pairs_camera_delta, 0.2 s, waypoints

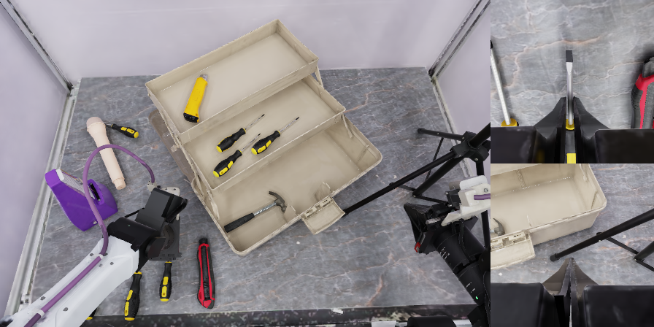R 303 79 623, -25 -67 69, 96 -25 11, 0. L -179 203 804, -1 16 99, 100 1 1, 5. Camera 842, -1 -45 -89

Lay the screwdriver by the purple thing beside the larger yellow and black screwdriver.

R: position x=+0 y=+0 z=+0 rotation rx=-0.1 ry=-0.3 rz=-0.9 | L: position x=-5 y=+13 z=+12 rotation rx=-1.1 ry=-1.1 rz=+0.2 grip=-5
